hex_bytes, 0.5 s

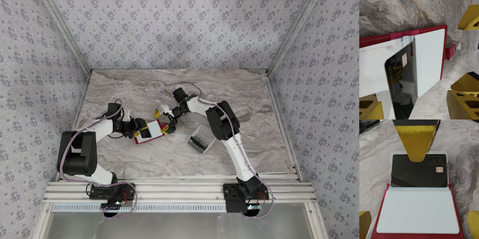R -105 913 501, -84 38 -39, -41 2 91, 92. L -187 904 462, 64 73 25, 68 -69 27, 50. Camera 955, 0 87 50, 100 0 0

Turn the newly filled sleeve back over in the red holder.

8F361A63B8C24846E600280A9718747F77FD81076C
